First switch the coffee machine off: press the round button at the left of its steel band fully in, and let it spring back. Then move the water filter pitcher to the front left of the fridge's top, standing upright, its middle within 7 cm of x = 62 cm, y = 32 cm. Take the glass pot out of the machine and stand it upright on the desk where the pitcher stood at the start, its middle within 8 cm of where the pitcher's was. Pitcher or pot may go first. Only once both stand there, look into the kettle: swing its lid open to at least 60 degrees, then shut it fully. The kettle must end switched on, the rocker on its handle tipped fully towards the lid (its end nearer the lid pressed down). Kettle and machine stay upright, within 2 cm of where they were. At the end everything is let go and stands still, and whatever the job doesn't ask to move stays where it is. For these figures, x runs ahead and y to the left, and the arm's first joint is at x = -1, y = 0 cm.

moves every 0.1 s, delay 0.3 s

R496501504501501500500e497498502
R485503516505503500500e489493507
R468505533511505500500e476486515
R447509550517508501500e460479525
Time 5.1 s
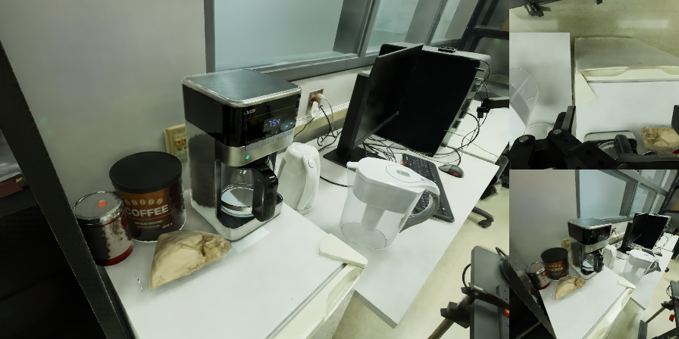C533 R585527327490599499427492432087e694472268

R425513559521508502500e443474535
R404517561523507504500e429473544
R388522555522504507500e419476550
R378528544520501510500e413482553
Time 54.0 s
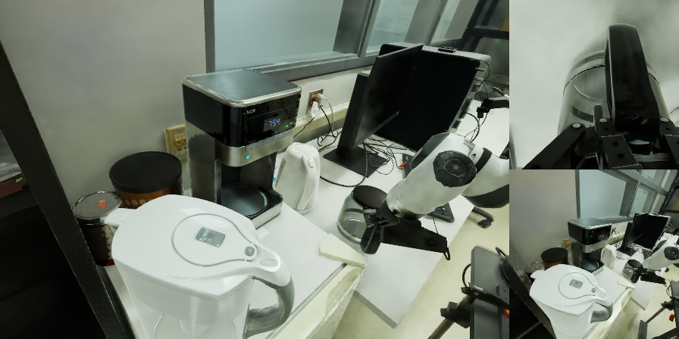C533 R598635391505588547401500511029e631480330

R503501500
R502500500
hold
hold
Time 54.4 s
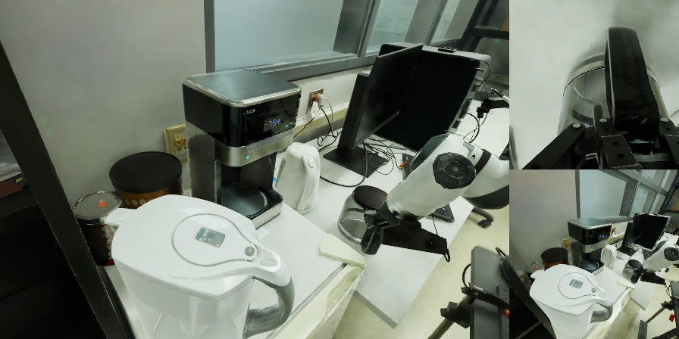C533 R599635391506588547401500512029e631480330

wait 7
R501500499500500500524
R501500499500500500524
R501500499500500500524
R500500499500500500517
R498498499500500501508
R498498499
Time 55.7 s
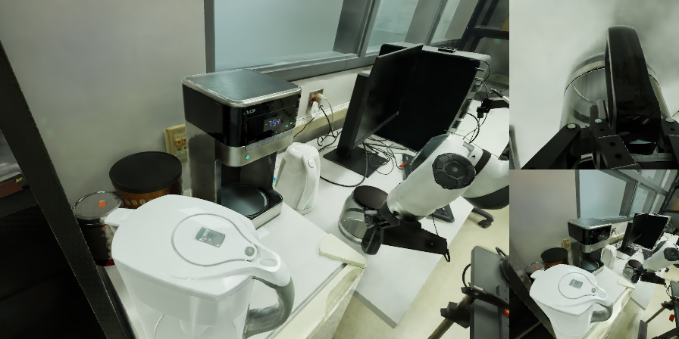C533 R599636391506588547401501512045e631480330

R498498499
R498498499
R498498499
R498498499
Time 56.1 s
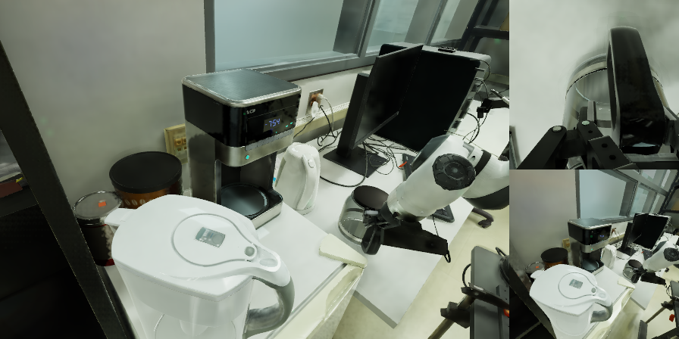C533 R599636391506588547401501512054e631480331

R498498499
R498498499
R497484494
R496471490
R497459486
R498451483
R497445489498502500500
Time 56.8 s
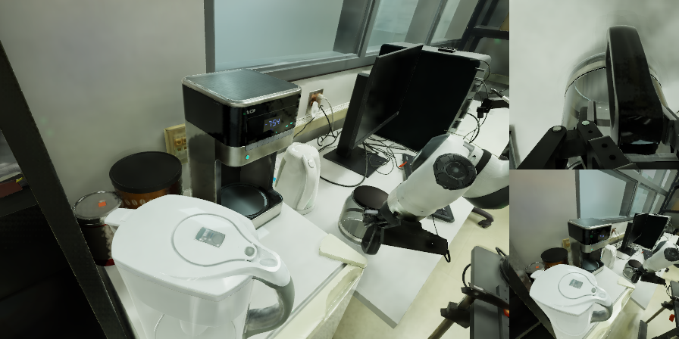C533 R598634391506588548401500513054e633478328

R496443496497505500500
R489443514495510502522
R483445528493514503522
R476449538491516504520
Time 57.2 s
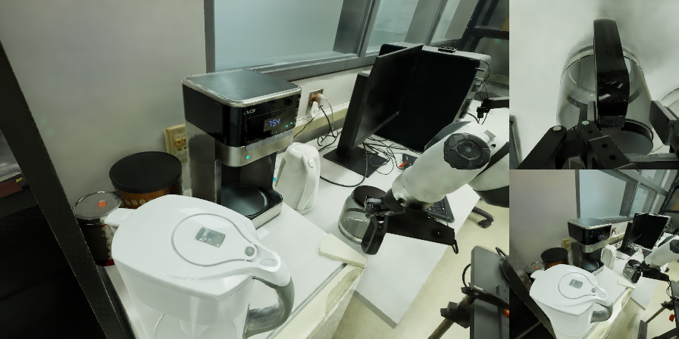C533 R595620389504589546401497516054e639472320

R471454544490517504510
R471464544490516504500
R472474541491515504500
R473482539491514504500
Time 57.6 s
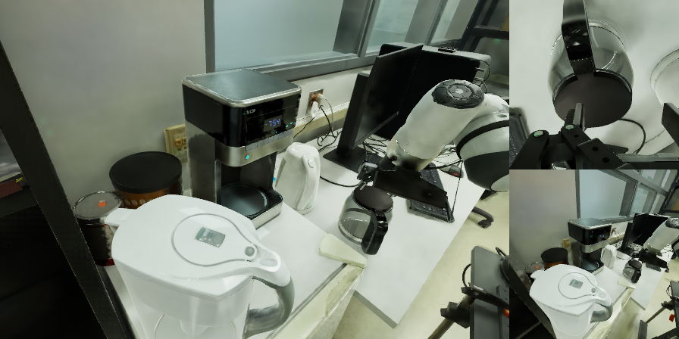C533 R588603398506592539406492533076e645468314

R480495528492509502500
R478499529491509502500
R475501531490511503500
R472499534490512503500
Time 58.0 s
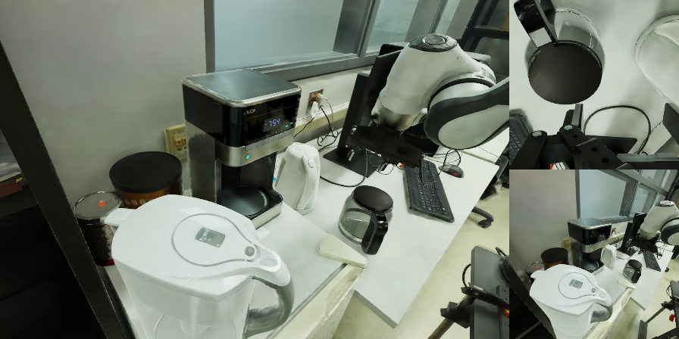C533 R581592409505594533413488548075e644468315

R468500538489513504500
R466502540489513505500
R466505539489513505500
R465508540488513506500
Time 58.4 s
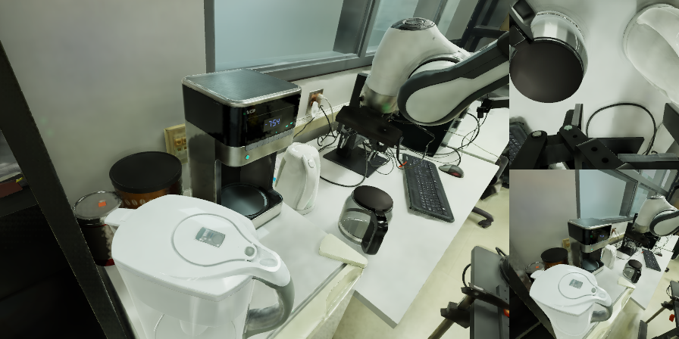C533 R576589418505596527421487560075e640472321

R464509539488513506500
R465510537488513506500
R471511527490510504500
R473511523491509504500
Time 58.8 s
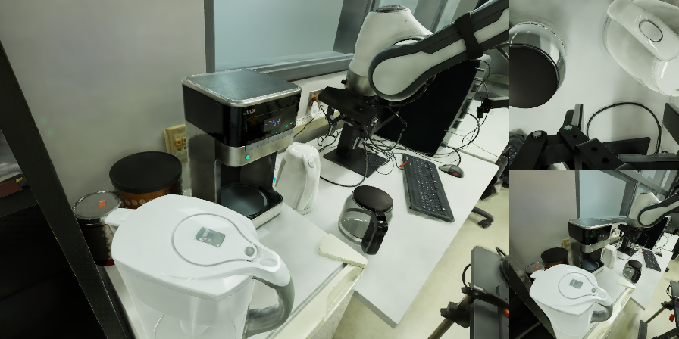C533 R569586429503598520431487571075e635477329

R475511518492508504500
R476510515492508504500
R479510513492507504500
R481510511492506504500
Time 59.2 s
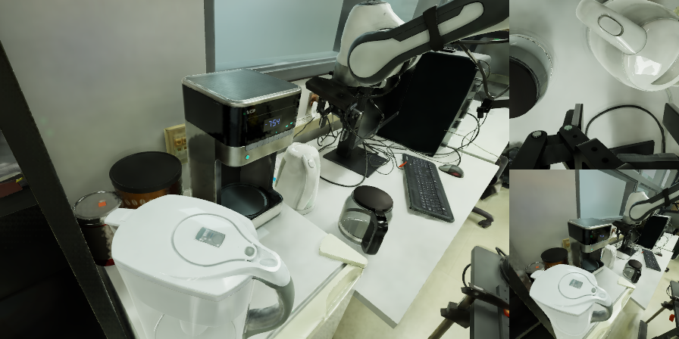C533 R563586437501599515438489578075e630484336

R482510509493505504500
R483510507493504504500
R484510505493504503500
R485510504493504503500
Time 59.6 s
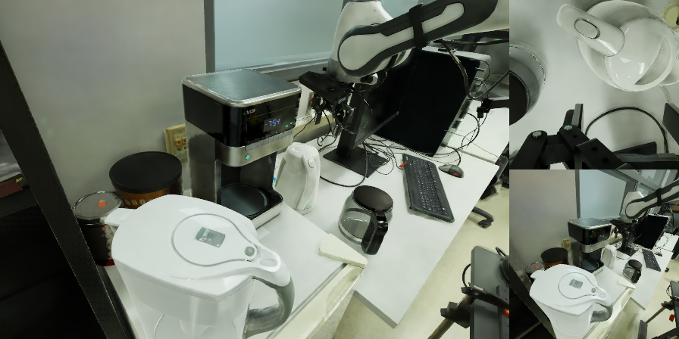C533 R560586442500599513443489582075e628489340

R486510503493504503500
R487511501494502503500
R489511499494501503500
R490511497494501503500
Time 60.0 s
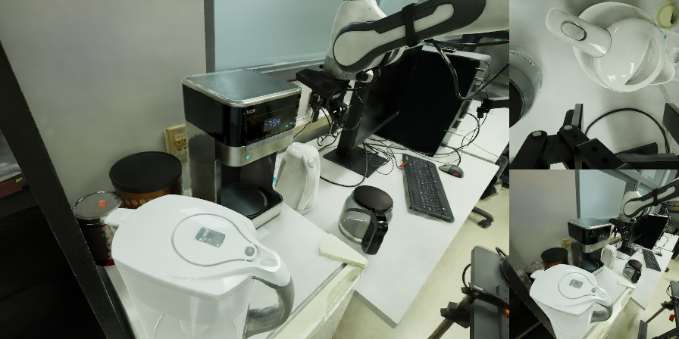C533 R558585444499599511446490584075e627492342

R491511495494501502500
R492511495494501502500
R492511494495500502500
R493509496496500502500
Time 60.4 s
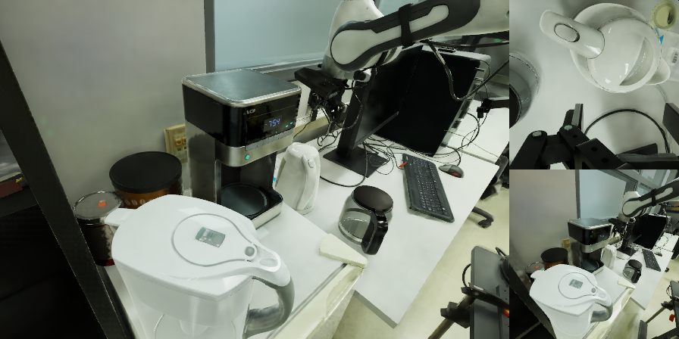C533 R558586446498599511447490584075e627493344

R495507498497500501500
R498503499
hold
hold
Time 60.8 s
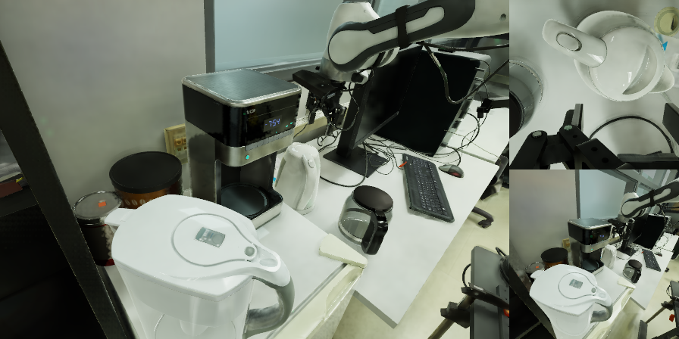C533 R556588444497600507448493585075e626495345

hold
hold
hold
hold
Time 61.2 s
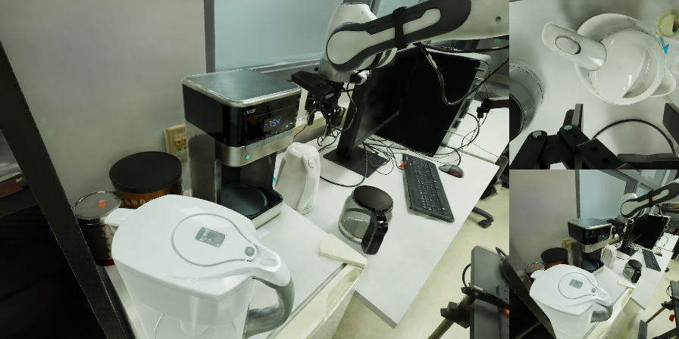C533 R555588444497600506448493585075e626496346

hold
hold
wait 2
R500511500
R499523501
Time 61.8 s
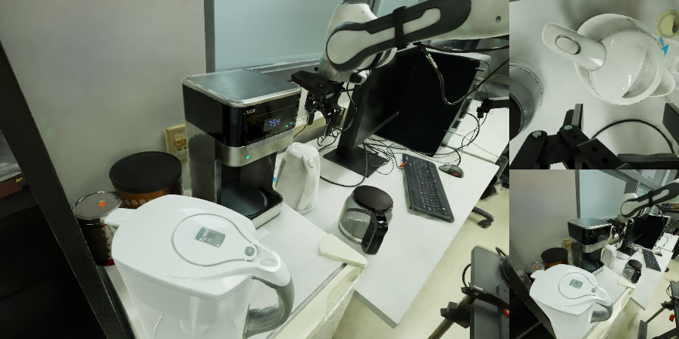C533 R555588444497600506448493585075e626496346

R498533502
R496537504
R495534506
R494528507503500502500
R494522507503500502500
R495517507503500502500
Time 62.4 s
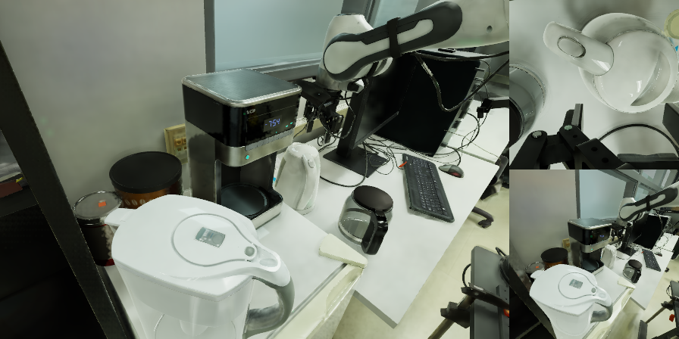C533 R556597444498600504448496585075e625499347

R496515506503500502500
R496512506503500502500
R496512506
R497512505
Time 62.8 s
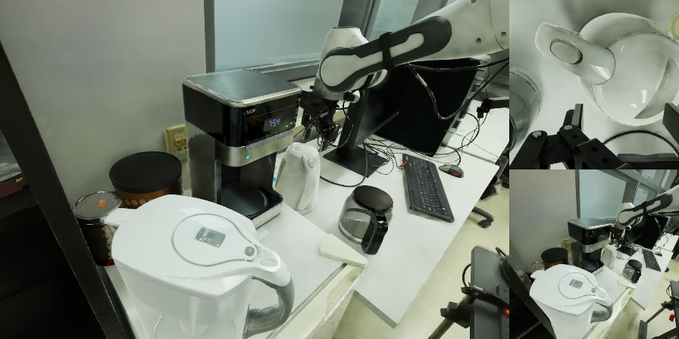C533 R555602444497600504448495585075e624501348

R497513505
R497511505
R497509505
R497507505
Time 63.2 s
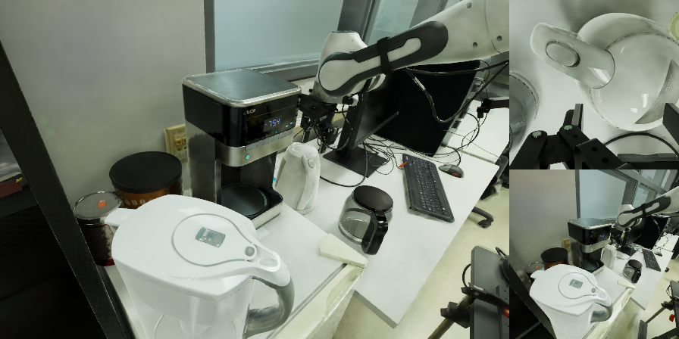C533 R555604445497600504448495585075e623502349

R497505505
R498504505
R498504505
R499504503
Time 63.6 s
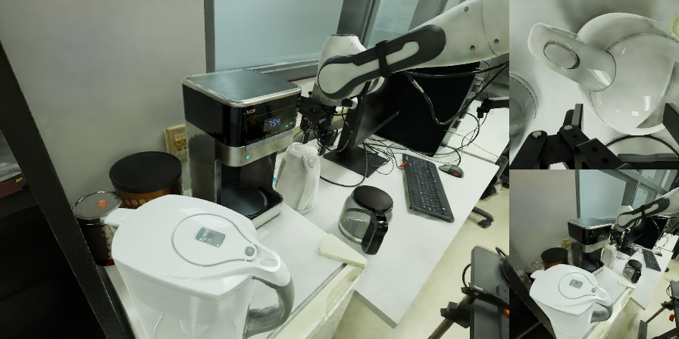C533 R555606445497600504448495585075e623503349

R500503502
hold
hold
hold
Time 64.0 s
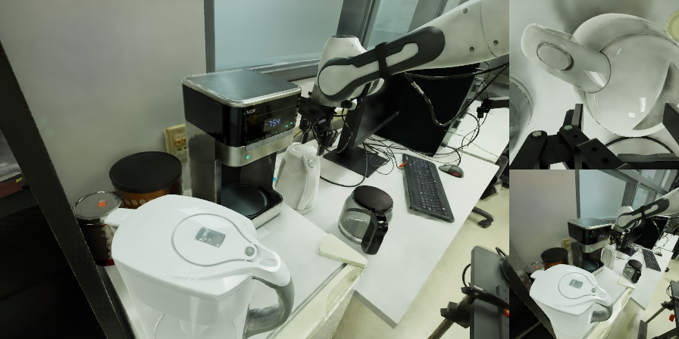C533 R554607446495600506448493585075e623503350

hold
R501499499500500499460
R500499499500500499460
R500499499499500500460
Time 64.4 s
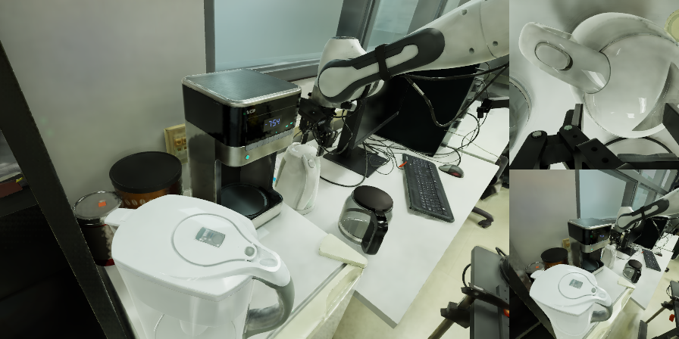C533 R554607446496600507447492585075e623503350

R500499499499501500460
R500500500499501500460
R500500499499501500460
R500500499499501500460
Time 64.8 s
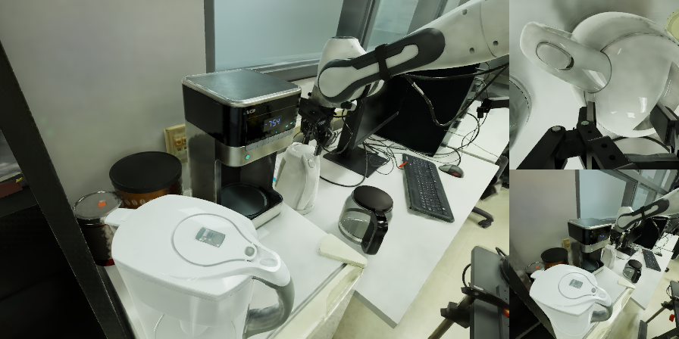C533 R554607446496600507447492584054e623503350

hold
hold
hold
hold
R504503493500500499490
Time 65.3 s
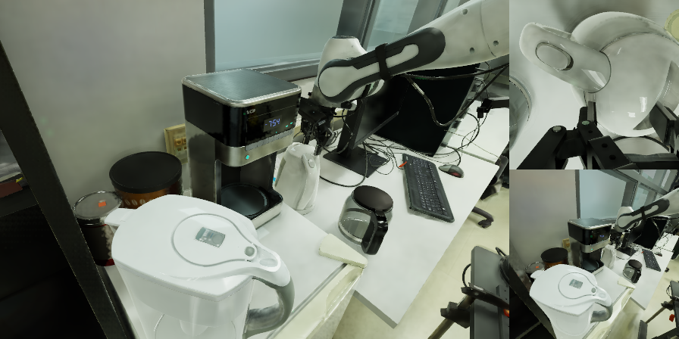C533 R554607446496600507447492585053e624503350

R507505486501499498490
R510506483504499497490
R512507481507499497490
R512507482511499498490
R513507483513499498490
R514507485515499498490
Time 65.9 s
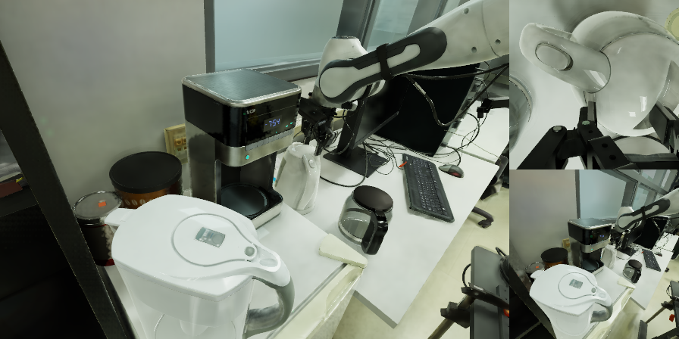C533 R555606445496600509448490585053e624501348

R514507487515499498490
R514507489516499499490
R514506490516499499490
R513505492516499499490
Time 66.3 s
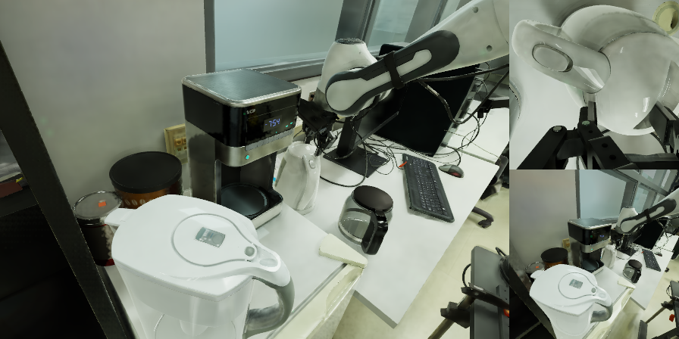C533 R555605445495597523448478582053e624496344

R512504493515499500490
R509502495513499500490
R507501496511499501490
R504499498509499502490
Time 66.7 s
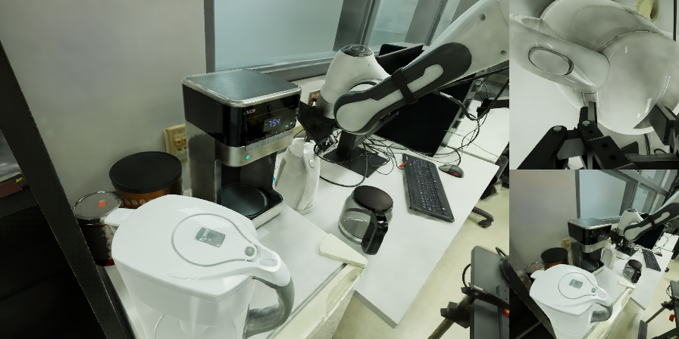C533 R554604446494592539448464578053e622492339

R500498499507499503490
R500498499505498503490
R500499499504498502490
R500499499503498501490
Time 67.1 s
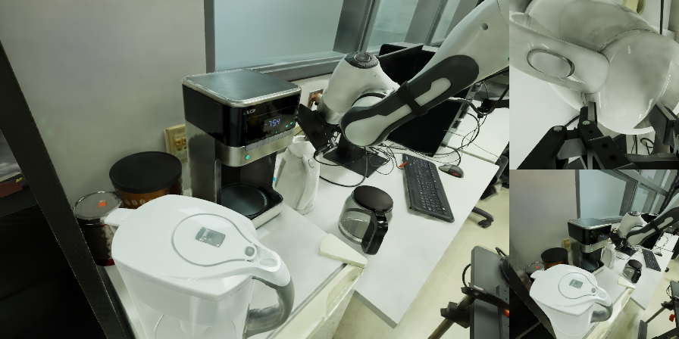C533 R554603446493588546449457575053e621491337

R500499499503498501490
R500499499503498501490
R500499499503498501535
R500500499502499501535
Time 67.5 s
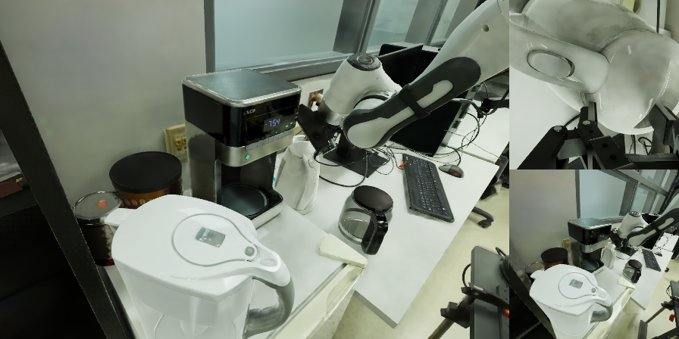C533 R554603446492588547450456574052e621491336

R500500499501499500535
R500499500501500500528
R500497502501500500519
R500496502500500500510
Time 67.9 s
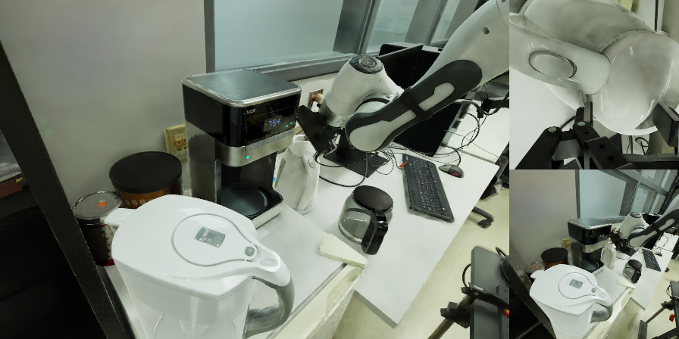C533 R554604445490587548449454573068e620491336

R500497501
R500498501
R500498501
R500498501
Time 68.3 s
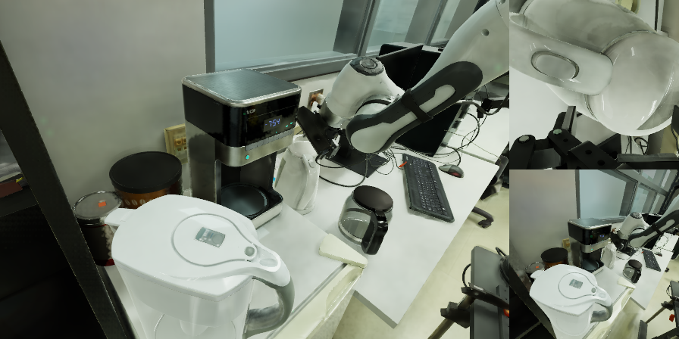C533 R554604445490587549449453572087e620491335

R500498501
hold
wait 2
R497489503496498506500
R494479506493497513500
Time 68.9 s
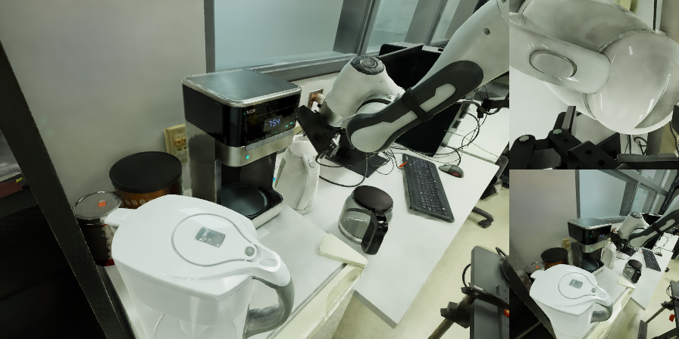C533 R554603446490586549449453572087e621490336

R493468510491495518500
R495461514491495521500
R495466522493495511500
R493474527496496500500
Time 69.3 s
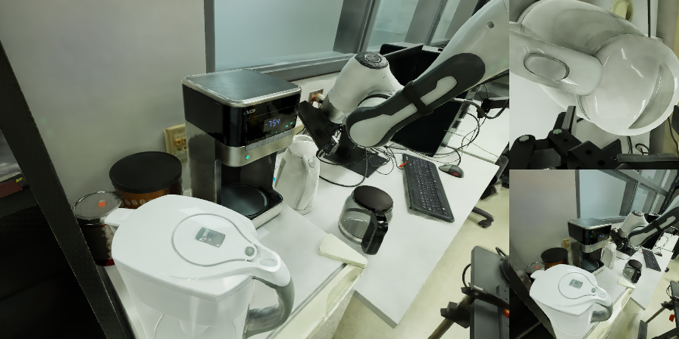C533 R552599446481588544453453574087e626489338

R492487528493497493500
R489496528490498491500
R492508526487498490500
R495518526485499490500
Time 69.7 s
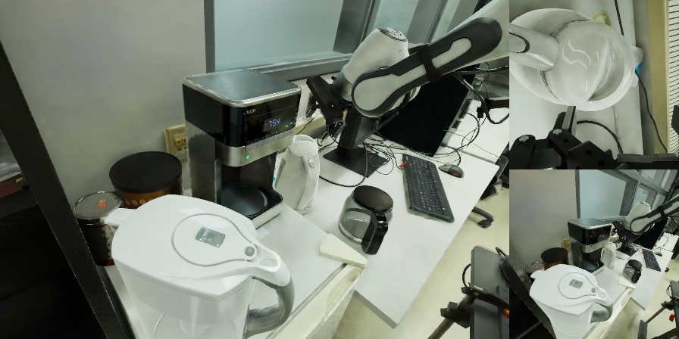C533 R554588453474589538453454576087e634489344

R498526519484499490500
R498530513484499491500
R498529505487498493500
R497525500490498496500
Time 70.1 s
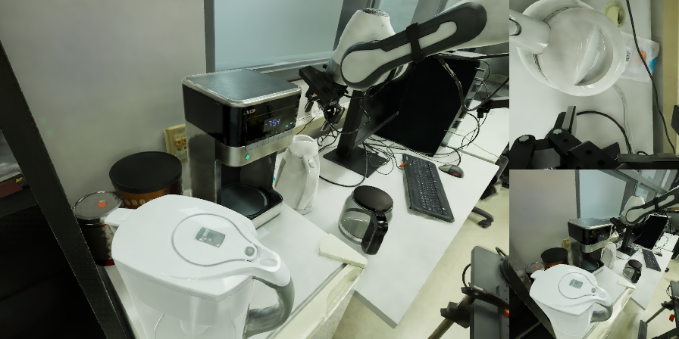C533 R555587458486596525448471581087e632495348

R497520497492498497500
R498516495494499498500
R498514494495499498500
R498513493495499499500
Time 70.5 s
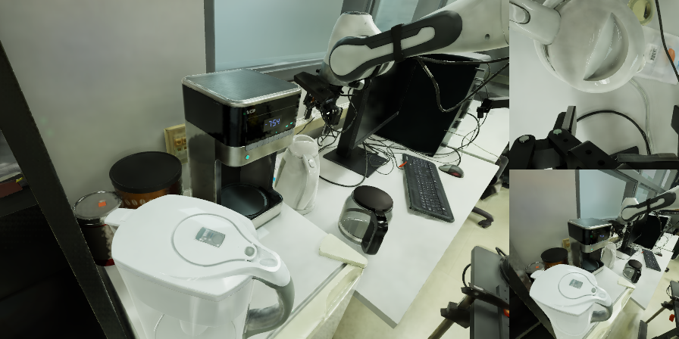C533 R557593458492599514446484583087e629503353

R499513492495499499500
R499513492495499499500
R498512495496499499500
R497511497497499500500
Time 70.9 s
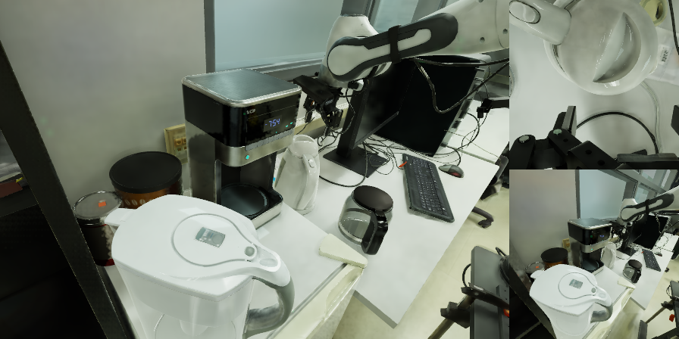C533 R558594457495599511446488583087e629504353

R496510498
R495509499
R495509499
R495509499
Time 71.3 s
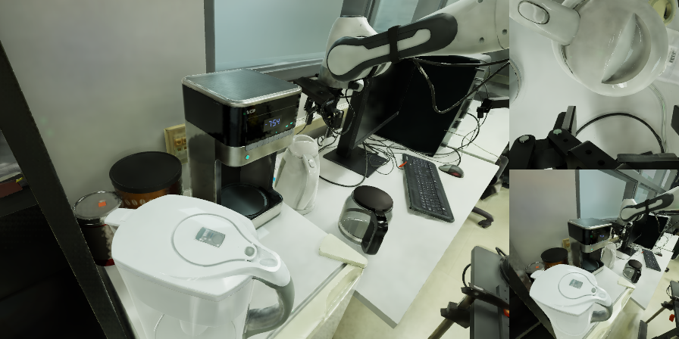C533 R559595455496600509445490583087e629504354

R496508499
R497506500
R498503500
hold
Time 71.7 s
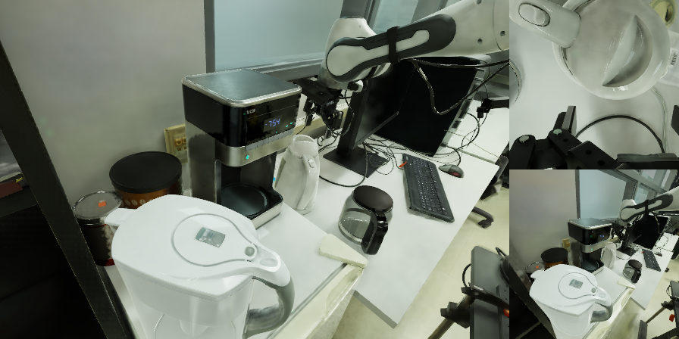C533 R558597455495600508445491583087e628505354

hold
hold
hold
hold
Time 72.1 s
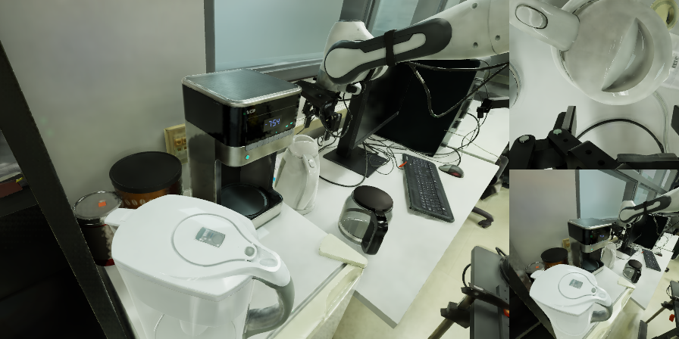C533 R557598455495600507445491583087e628507355

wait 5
R502510500
R503521499500499499500
R503530498
R502537499
R500532499
R500525499503499500500
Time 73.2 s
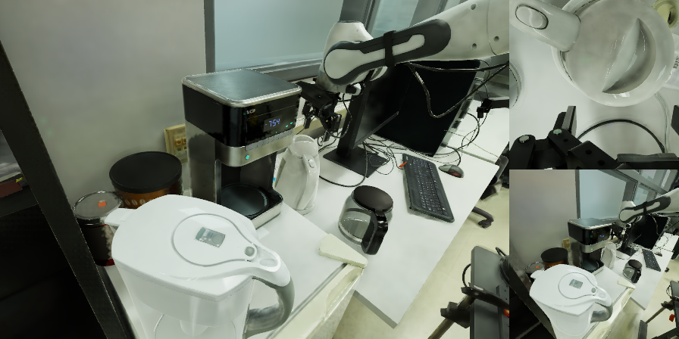C533 R558600454496600506445493583087e628508355

R500514497503499501500
R501506496503499500500
R501500495503500500500
R502497495503500500500
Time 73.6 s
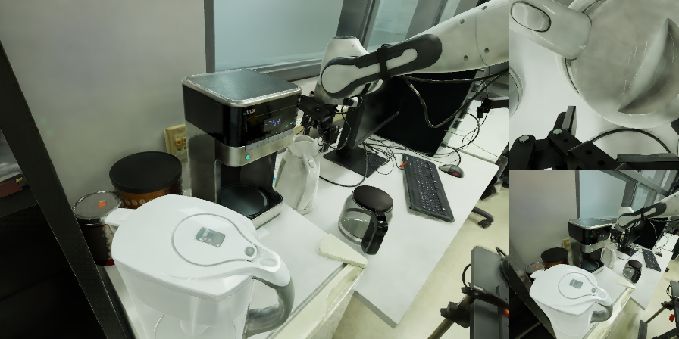C533 R558609453496600504444494583087e627510356

R501490493503500500500
R501485492503500500500
R501480488503500500500
R500477486
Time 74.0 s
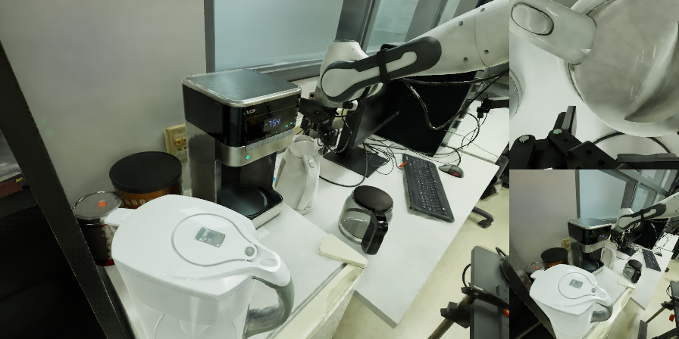C533 R558609452496600505444494583087e627509355

R500476482
R500477480
R500479477
R500480475
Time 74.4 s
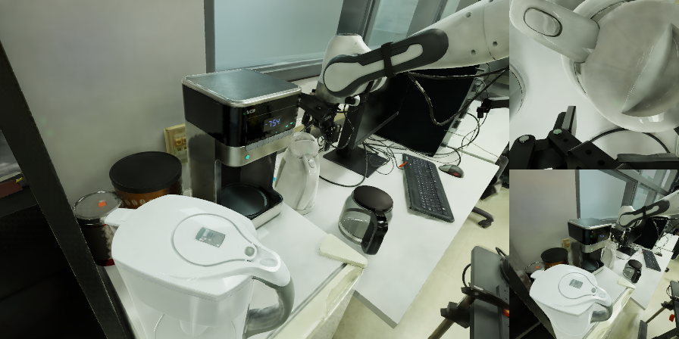C533 R558604451496600506443493582087e628505353

R499482473
R499483472
R499488477
R499493483
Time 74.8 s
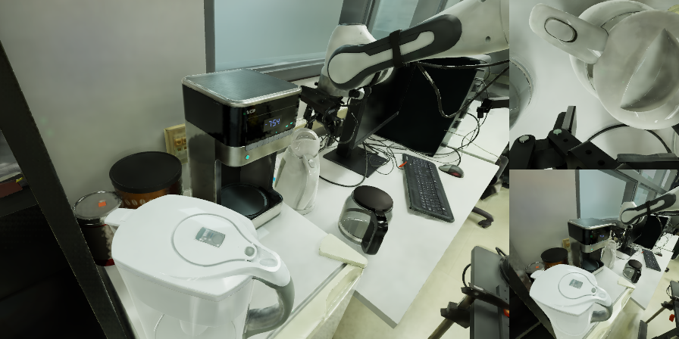C533 R558598447496600506443493582087e629499350

R499497488
R499500491
R499501493
R498501494
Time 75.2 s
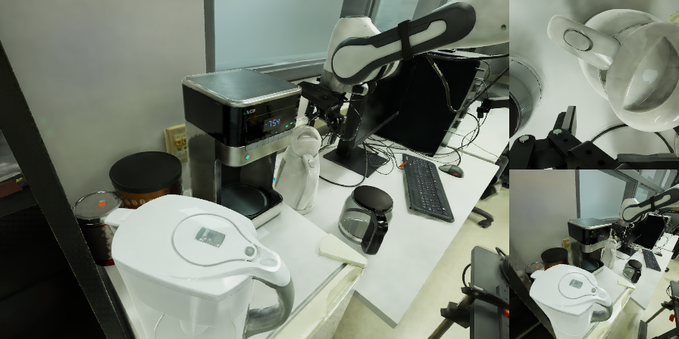C533 R558595443497600506443493582087e630495348

R499500495
R500499496
R502499499
R502499501
